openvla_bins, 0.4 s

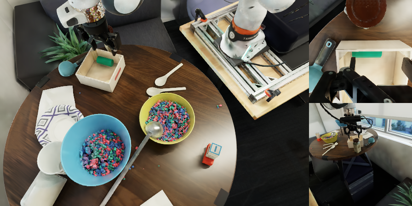R -180 -190 758, 3 43 90, 94 29 -17, 75. Camera 676, -1 -45 -89

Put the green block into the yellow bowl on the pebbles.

128 128 127 128 127 129 218
